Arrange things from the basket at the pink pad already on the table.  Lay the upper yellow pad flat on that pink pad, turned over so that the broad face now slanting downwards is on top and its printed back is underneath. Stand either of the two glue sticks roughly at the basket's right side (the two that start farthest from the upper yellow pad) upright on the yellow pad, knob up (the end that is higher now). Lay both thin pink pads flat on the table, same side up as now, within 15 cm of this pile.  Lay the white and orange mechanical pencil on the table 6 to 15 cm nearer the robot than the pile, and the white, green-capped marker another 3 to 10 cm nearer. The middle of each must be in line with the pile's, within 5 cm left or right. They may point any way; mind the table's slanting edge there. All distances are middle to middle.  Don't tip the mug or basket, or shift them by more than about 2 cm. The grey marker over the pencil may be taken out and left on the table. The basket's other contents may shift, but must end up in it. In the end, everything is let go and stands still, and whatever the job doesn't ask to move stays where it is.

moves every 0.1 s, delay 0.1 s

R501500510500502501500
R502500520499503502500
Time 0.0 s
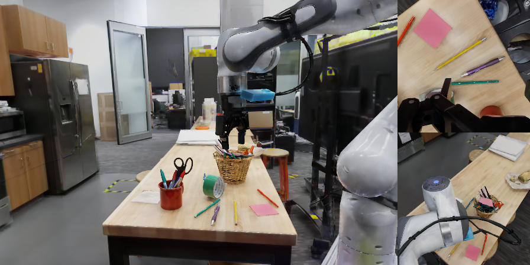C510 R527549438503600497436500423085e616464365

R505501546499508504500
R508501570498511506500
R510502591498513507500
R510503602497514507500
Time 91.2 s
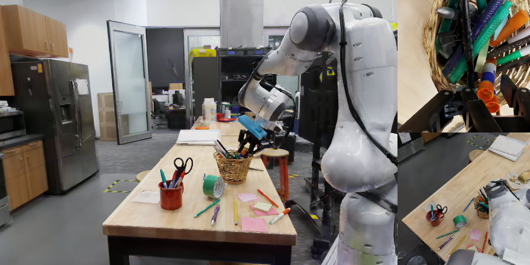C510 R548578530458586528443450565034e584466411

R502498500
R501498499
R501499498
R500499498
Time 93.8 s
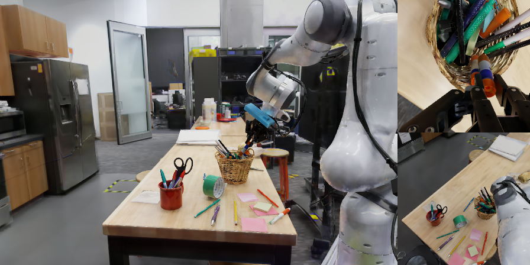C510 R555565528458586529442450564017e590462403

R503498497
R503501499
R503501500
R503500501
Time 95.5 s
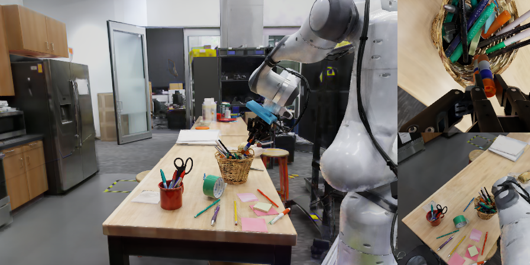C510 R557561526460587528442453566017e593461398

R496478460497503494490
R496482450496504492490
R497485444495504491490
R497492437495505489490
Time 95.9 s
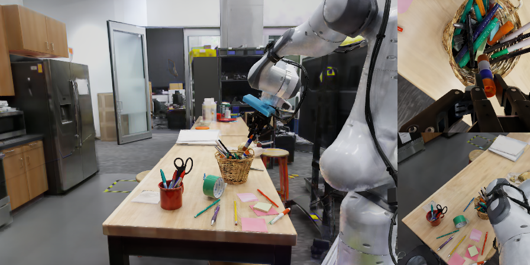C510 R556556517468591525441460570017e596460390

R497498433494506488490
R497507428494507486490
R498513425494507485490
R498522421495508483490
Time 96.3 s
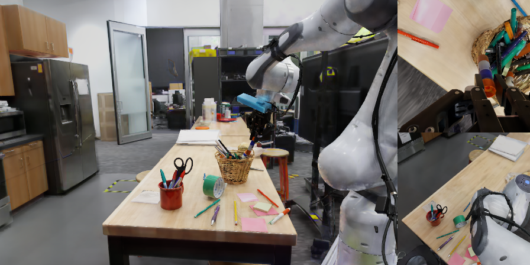C510 R555556496485597518440476577017e599460375

R499529418495508482490
R499537417495509481490
R500542419495509480490
R501546426496508482490
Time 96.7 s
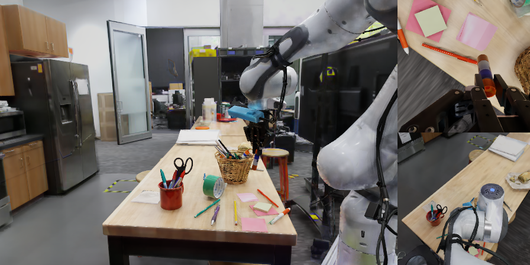C510 R554566472506599510445495583017e598462364

R501548433497506485490
R501540450498504490490
R500531463499502495490
R497517479
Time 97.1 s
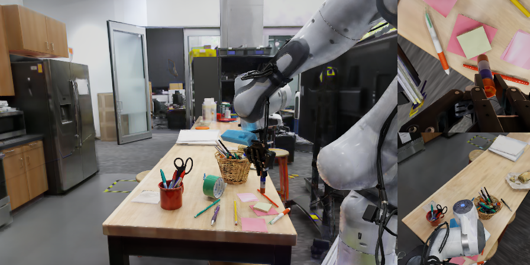C510 R555578456521598506450505587017e597463359

R495507489
R492502495502498502490
R491501497502497502490
R491501497502497502490
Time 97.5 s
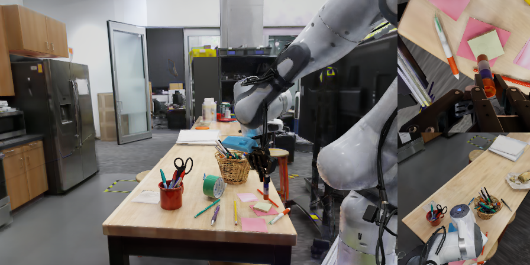C510 R556581453523597505452507587017e597464358

R491502497501497502490
R492502497501498502490
R494502498501498502490
R496501499
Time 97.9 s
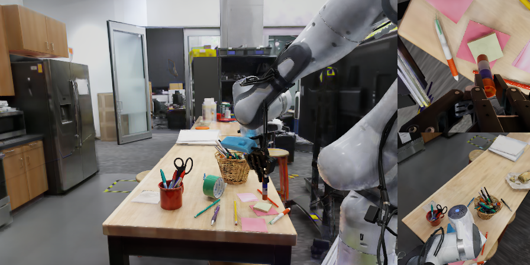C510 R555581452523597506450506586017e597464357

R497501500
hold
hold
hold
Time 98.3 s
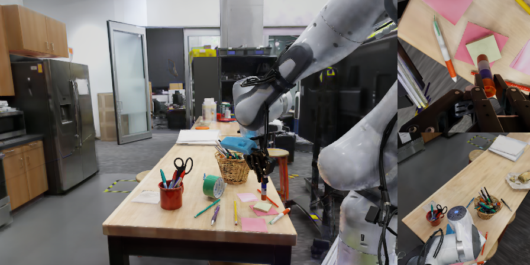C510 R554581453522597507449505586017e598464357

hold
hold
hold
hold
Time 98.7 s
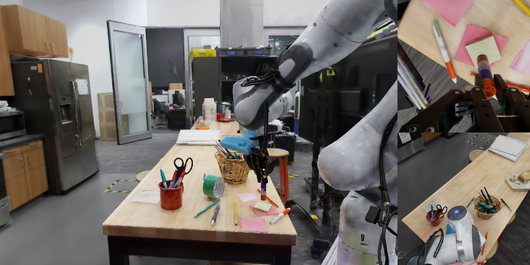C510 R554581452521597507450505586017e598464357

hold
R500503501
R500505501500500501490
R500511501
R500516501
R500518501
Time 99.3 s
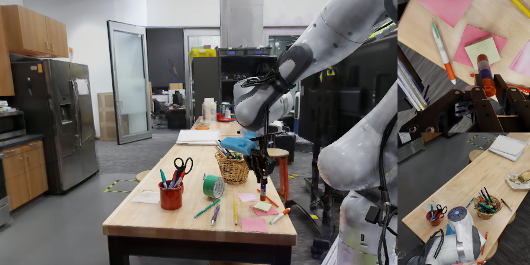C510 R554582452520598508450504586017e598464357

R499518501500500501490
R499514502
R500510502
R500506502
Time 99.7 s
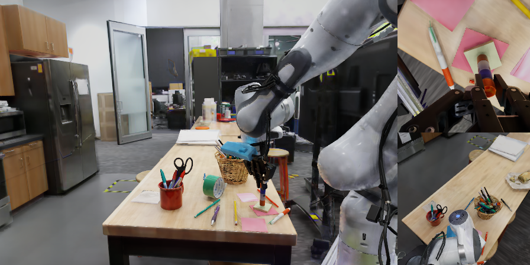C510 R554586452519598508449503586017e597463359

R500504502
R500503502500501499526
R501503501500501499526
R501503501500501499526
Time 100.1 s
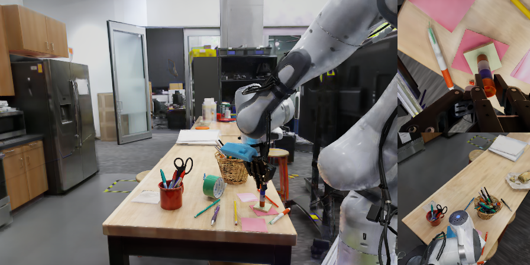C510 R553587452519598508449503586026e596463360

R501502502500501499517
R501502502500501499508
R501501502
R501500502
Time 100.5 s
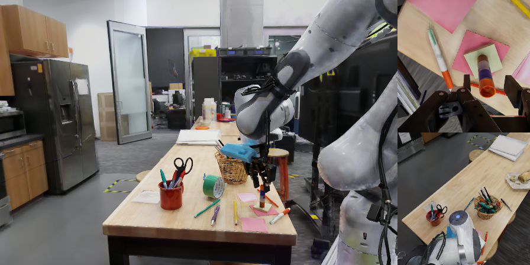C510 R553588452519598507449503586043e596463360

R501499502
R501498502
R500498502
R500498502
R500498502
R500498501
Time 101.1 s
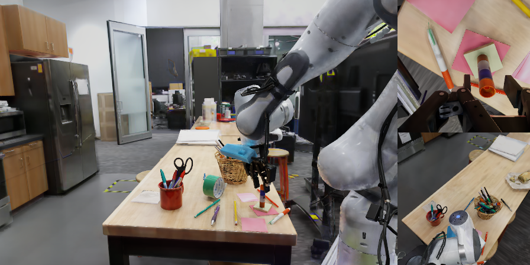C510 R554588452519598507450503586042e596463361

R501499501
hold
hold
hold
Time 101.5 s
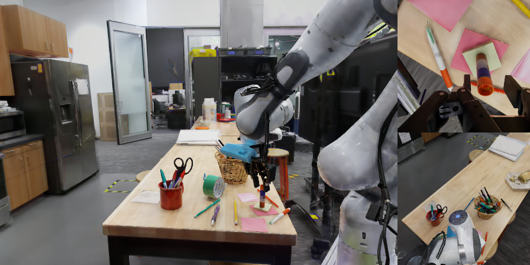C510 R554587453520598508449503586042e596463361

hold
R500496499
R500492499
R499480502
R499469505499499500500
R496462517496490502486
R494460528493480503486
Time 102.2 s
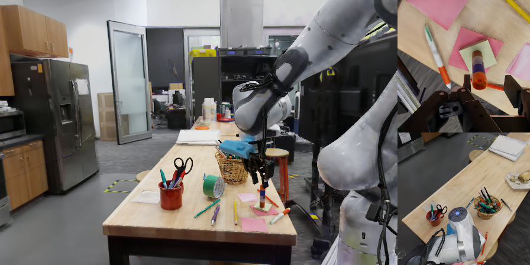C510 R552582456519598508449503586039e596463361

R490465538488464507489
R486472544484452509500
R482478547483442511500
R479483547483440512500
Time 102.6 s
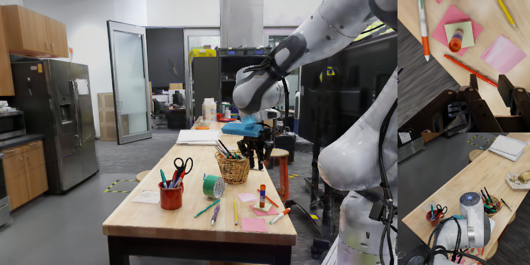C510 R551571469510599506419505559028e598461368

R480490533486454510500
R477489533487452513500
R475487533488449514500
R477487525490457513500
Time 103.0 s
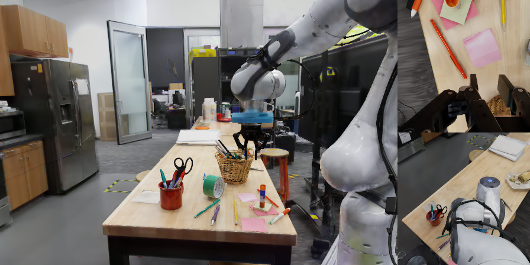C510 R548568480501600499402501520028e596460380

R478484531492454515500
R481488521494465512500
R478485528494458516500
R477483533496452519500
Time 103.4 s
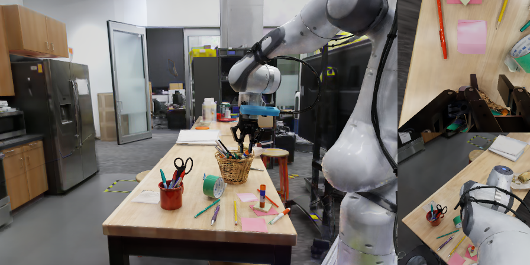C510 R545564490491599491403489476028e593460391

R479485528497459517500
R478483536498455520500
R475482541501449523500
R472479548503441528500
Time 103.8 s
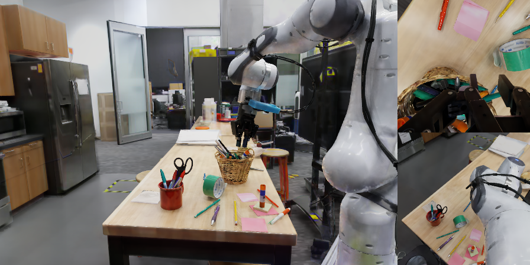C510 R542560499482597484421476443028e589462400

R472478555506438531500
R473479559508437533500
R473480564511440534500
R472481567512443534500
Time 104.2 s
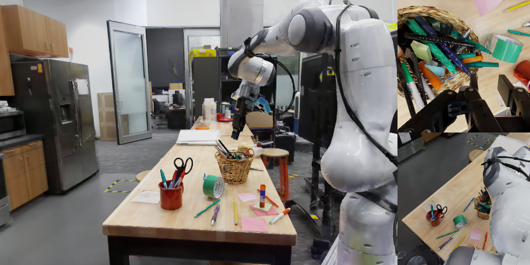C510 R536553514466590473481466408028e582470418

R470484571511454528500
R468486573509465522500
R472490556506477515500
R475490547505484511500
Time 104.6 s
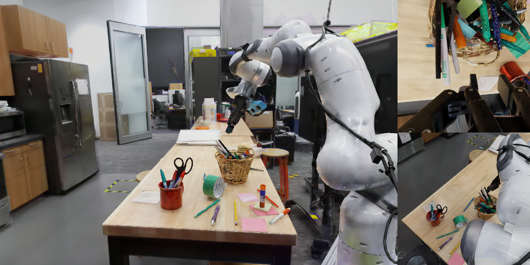C510 R532551530458584467519472406028e579481435

R477488539504489508500
R481487526503492506500
R485489516502494505500
R487491507501496505500
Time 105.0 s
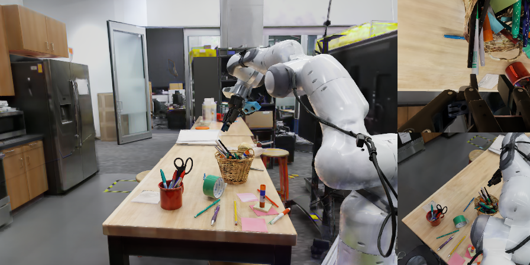C510 R528551541458584466528477407028e579495448

R487490502500497505500
R487489500500498505500
R488489498500498504500
R491491499500498503500
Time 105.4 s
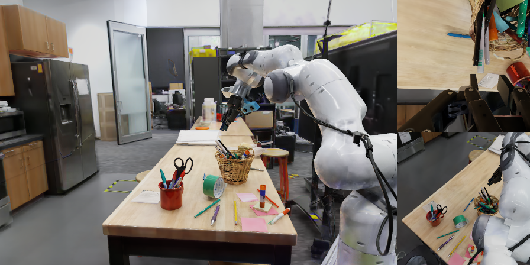C510 R527550542456583466530478407028e579498450

R494495499
R497499500
hold
hold
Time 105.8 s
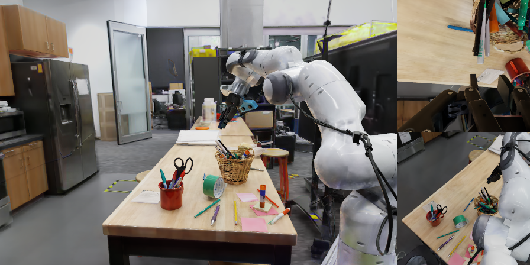C510 R525548542455582465532478408028e579499450

hold
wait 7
R497504496500502500500
R494509494501503500500
R487520489502505500500
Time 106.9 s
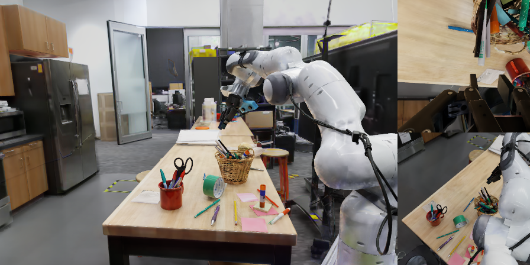C510 R525549542455582465532478408028e578498450

R481529486504507499500
R480530482503505499500
R484528480503504499500
R491522482502502499500
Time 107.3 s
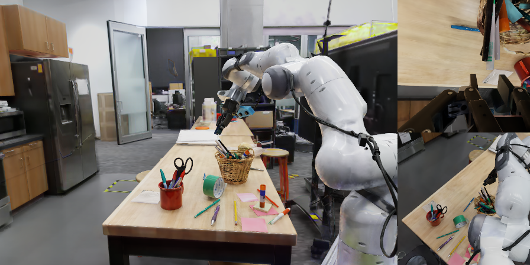C510 R520556541454582468528479406028e576495447

R497517486503502499500
R500512490503501500500
R501509493504500500500
R501506495504500500500
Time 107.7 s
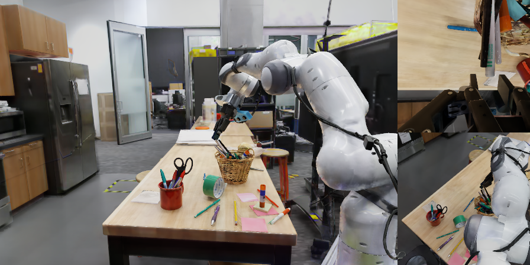C510 R517561538453582468525478406028e575492444

R501505496504500500500
R501504496504499500500
R501503497504499500500
R501503497504499500500
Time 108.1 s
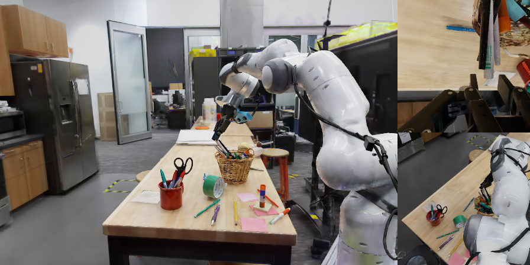C510 R517561537453582468525478406028e575491443

R501503498504499499500
R502504497
R503505496
R505507496
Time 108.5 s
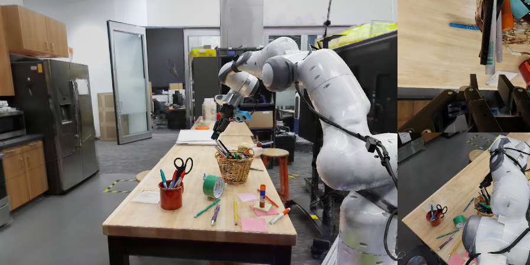C510 R516560537453583470526481405028e575489442

R506506498
R505505500
R502502501
hold
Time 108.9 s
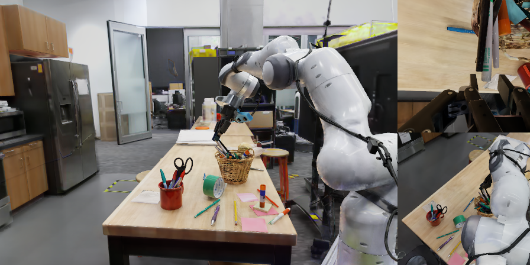C510 R518562536454584470526481405028e575488441

hold
hold
R499499502
R500499502
R500499502
R500499502
R499499502
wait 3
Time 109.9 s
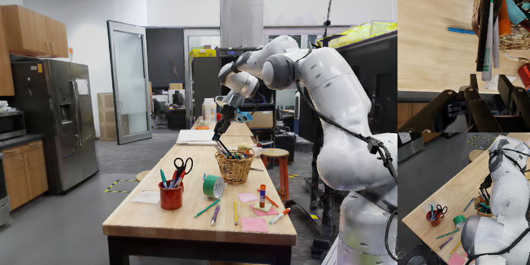C510 R517562536454584471526481405028e575488441

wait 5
R499502500
R499502500
hold
hold
R500499499499501501472
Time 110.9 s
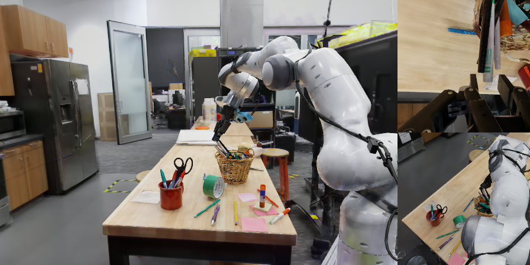C510 R517563537454584470526481405028e575488441

R500499499499501501472
R500499499500500501475
R500499499500500501485
R500499499500500501490
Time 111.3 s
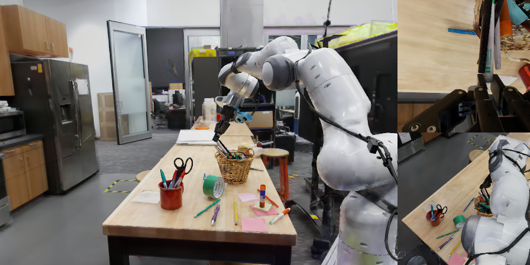C510 R517563537454584470526481405011e575489441

R500499499500500501490
R500499499500500501490
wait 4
R498497499
R497494499
R491485498
R486475498
R485462496
R487452494
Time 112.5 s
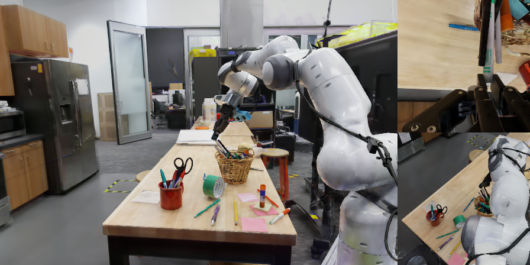C510 R515560537453584471526482405011e575488441

R493455493
R498461493
R502476495
R503488497
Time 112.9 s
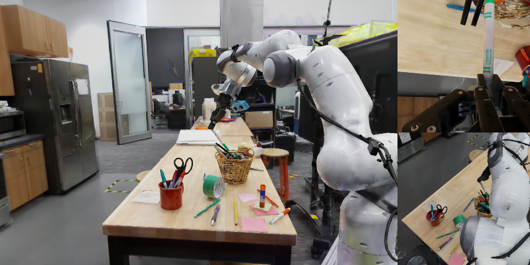C510 R512546535452583472526483405011e575486439

R503497498
R502500498
R502500498
R502500498
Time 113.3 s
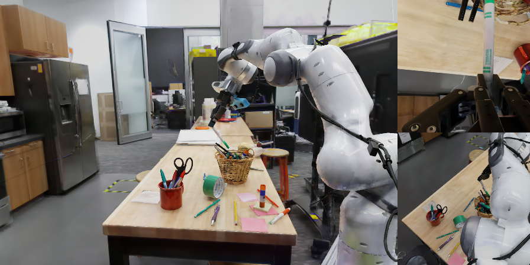C510 R512545535452583471526482405011e575486439

R502500499
hold
hold
R501501501
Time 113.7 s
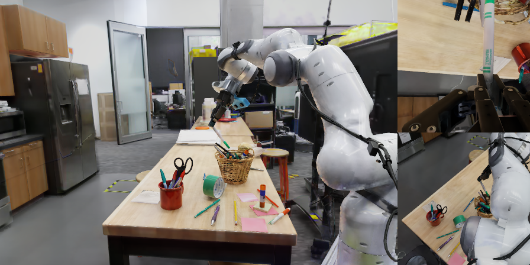C510 R513545534453583470526481405011e575486439

R500502501
R500502501
hold
hold
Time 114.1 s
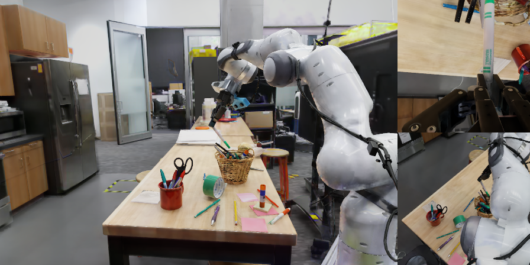C510 R513545535454583470526481405011e575486440

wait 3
R501496498
R502492497
R509485487498503499490
R515479478497506497490
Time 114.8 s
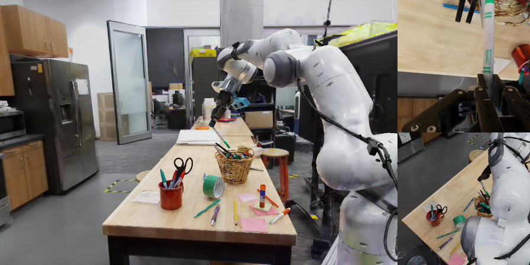C510 R513544535454584470525481405011e576485439

R527482461492515493490
R536487445488524490490
R546500429483535486490
R551512419480542483490
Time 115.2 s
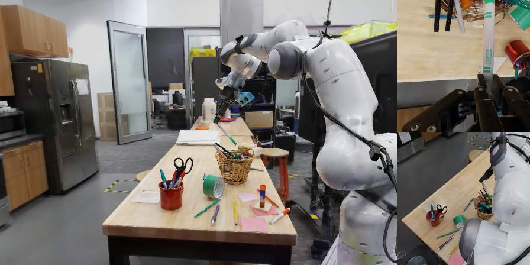C510 R520540528456585470509471405011e578480433

R553525413479548481490
R553534408479551480490
R553540406480553480490
R553543405481554480490
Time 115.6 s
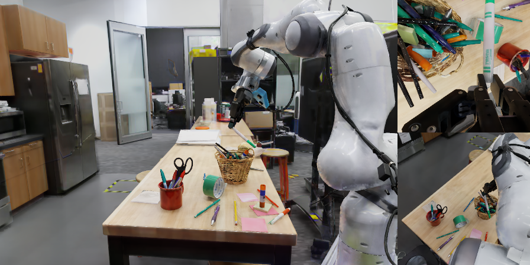C510 R535545509461587469460453421011e585467415

R552545406482555480490
R552546407482555480490
R551548409483556480490
R551550412484557480490
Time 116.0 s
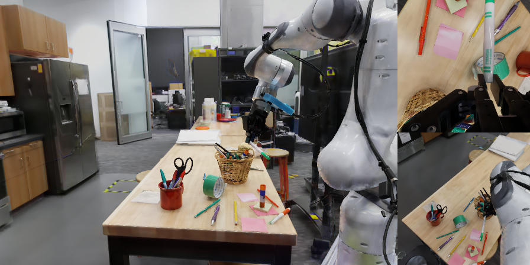C510 R552558484466589469414457473011e594461393

R550553415485557479490
R549555417486557479490
R546559421487557479490
R544563424488556479490
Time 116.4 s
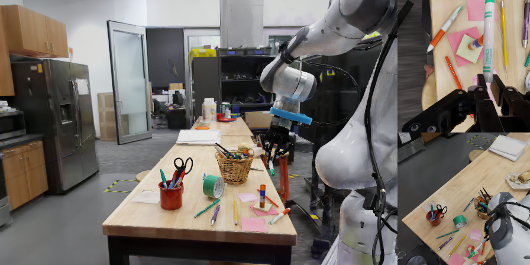C510 R565571465469590469406476525011e598460378

R539566431491547483490
R535567436494539486490
R527556450497525491490
R519544462500515495490
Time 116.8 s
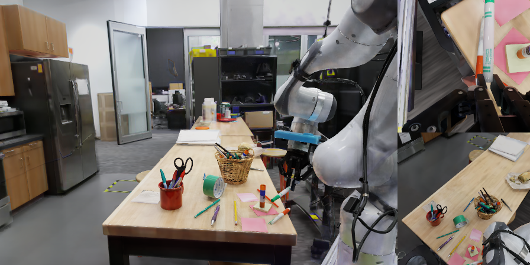C510 R578591446472592471427500568011e598461367

R511527476502508497490
R505515485503504499490
R502508490503503499490
R501505492503502500490
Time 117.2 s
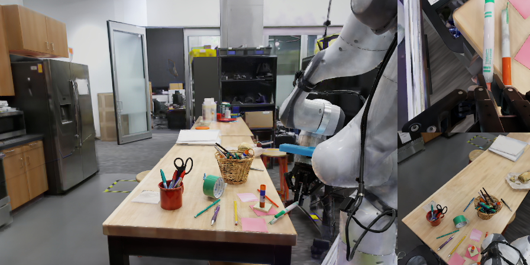C510 R580596442473592471430502572011e598461366

R501505492503502500490
R501505492503502500490
R501505492
R501503494
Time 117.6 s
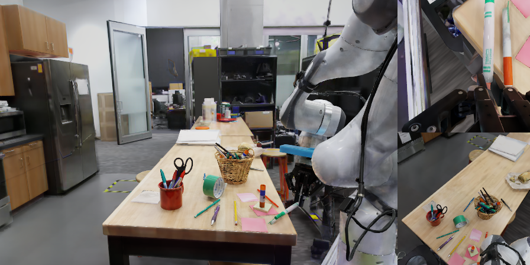C510 R580597441473592473431501573011e598462365

R500501496
hold
hold
hold
